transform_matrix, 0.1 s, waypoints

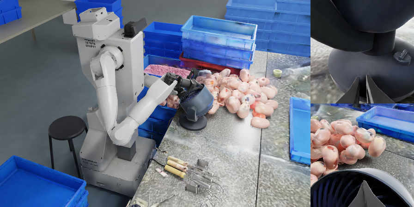R 563 -30 280, 80 48 -35, 51 -86 -1, 0. L 499 47 36, 63 -75 -21, -77 -64 -2, 9. Camera 805 -1510 1166, -28 78 -56, 94 34 0
right matrix: 0.307 0.510 0.804 0.563 0.172 -0.860 0.480 -0.030 0.936 -0.009 -0.351 0.280; gripper: 0.000
left matrix: 0.121 -0.768 0.629 0.499 -0.178 -0.640 -0.748 0.047 0.977 -0.022 -0.214 0.036; gripper: 0.009

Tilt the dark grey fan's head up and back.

right matrix: 0.302 0.495 0.815 0.578 0.168 -0.869 0.466 -0.035 0.938 -0.004 -0.346 0.276
left matrix: 0.155 -0.767 0.623 0.495 -0.202 -0.642 -0.740 0.048 0.967 -0.011 -0.254 0.018; gripper: 0.010
